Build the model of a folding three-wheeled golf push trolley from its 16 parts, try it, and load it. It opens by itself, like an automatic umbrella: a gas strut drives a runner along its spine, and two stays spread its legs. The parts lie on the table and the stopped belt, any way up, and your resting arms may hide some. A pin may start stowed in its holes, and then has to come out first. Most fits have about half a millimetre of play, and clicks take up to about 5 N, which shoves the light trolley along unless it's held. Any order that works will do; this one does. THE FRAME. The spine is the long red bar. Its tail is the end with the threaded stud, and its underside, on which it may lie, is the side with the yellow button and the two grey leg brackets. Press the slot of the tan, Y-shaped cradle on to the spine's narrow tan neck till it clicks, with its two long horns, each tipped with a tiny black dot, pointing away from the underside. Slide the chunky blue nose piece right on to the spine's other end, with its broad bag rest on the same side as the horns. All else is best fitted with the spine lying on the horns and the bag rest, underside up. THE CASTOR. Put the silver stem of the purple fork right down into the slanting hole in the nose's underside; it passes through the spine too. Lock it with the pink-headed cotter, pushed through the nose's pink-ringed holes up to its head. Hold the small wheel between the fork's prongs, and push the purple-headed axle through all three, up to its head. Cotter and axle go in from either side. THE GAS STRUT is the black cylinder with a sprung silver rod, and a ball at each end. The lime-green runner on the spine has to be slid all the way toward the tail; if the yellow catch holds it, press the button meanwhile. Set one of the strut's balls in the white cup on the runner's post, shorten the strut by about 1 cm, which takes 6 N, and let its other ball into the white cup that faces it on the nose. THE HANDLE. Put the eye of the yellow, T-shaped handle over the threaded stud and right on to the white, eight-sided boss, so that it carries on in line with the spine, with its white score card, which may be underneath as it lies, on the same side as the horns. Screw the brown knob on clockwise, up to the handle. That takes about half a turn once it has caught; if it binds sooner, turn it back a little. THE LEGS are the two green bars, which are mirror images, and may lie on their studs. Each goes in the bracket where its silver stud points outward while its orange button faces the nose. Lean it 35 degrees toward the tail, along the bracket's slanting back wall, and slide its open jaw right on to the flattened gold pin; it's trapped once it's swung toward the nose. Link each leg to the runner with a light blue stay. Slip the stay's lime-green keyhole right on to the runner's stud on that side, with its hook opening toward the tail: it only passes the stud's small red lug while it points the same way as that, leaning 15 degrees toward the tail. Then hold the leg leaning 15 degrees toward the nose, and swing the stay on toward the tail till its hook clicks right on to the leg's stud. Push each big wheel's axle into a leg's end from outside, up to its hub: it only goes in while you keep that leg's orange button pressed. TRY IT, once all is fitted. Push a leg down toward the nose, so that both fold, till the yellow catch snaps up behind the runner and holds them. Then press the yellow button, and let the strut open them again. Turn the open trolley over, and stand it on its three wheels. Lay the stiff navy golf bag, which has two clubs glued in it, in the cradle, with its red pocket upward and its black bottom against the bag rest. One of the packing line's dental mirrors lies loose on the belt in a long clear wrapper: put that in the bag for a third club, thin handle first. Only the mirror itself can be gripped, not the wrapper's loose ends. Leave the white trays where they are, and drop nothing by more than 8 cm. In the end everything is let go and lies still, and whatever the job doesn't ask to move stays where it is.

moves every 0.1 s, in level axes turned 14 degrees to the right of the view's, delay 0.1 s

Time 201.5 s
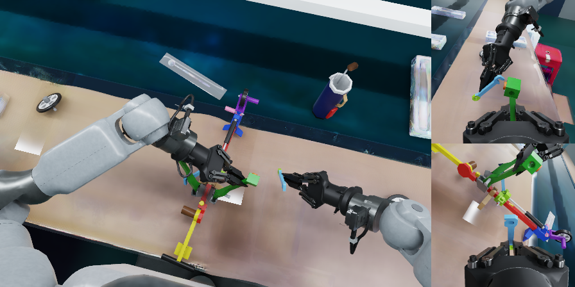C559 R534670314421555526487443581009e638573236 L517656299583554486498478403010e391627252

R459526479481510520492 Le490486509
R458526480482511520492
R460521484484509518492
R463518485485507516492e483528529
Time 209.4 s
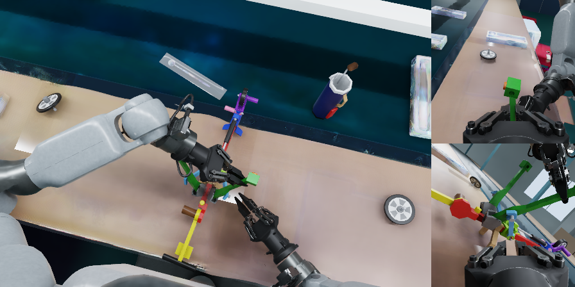C559 R514680296423516561542440568018e630598246 L517656300583554486498478403010e387620256

R574495507485502494500
R576493513485503493500
R577492516486504493500
R575490518487505494500
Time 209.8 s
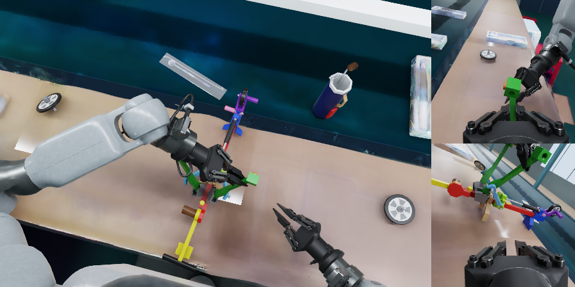C559 R541680296425537555538456581018e639575231 L517656300583554486498478403010e387620256

R575491519487505493500
R575491519487505493500
R575490519488505493500
R574491518488505493500
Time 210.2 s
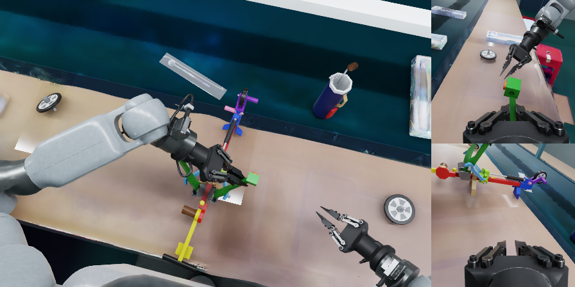C559 R569678301431555548539472588018e640562216 L517656300583554486498478403010e387620256

R573492519488506492500
R572492518488506492500
R571492518488506493500e500506494
R571495518487507492500e501510501
